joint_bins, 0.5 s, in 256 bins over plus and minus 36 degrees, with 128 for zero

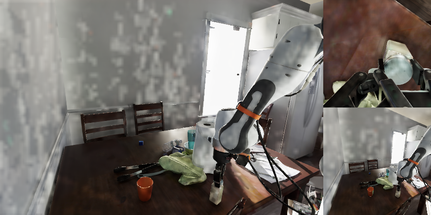R joints -29 -2 15 -162 3 161 -21, 355 -94 104, -1 0 -100, -8 100 0, 44. Camera 185 571 588, 60 -77 -22, -79 -62 3

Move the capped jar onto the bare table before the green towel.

128 128 128 128 127 129 129 207
